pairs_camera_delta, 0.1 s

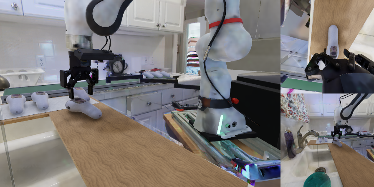R -225 8 633, -7 96 28, -63 18 -76, 76. Camera 237, 0 -97 -22

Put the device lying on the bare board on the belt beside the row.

position x=+1 y=+26 z=+9 rotation rx=+0.0 ry=-1.6 rz=-0.3 grip=-1
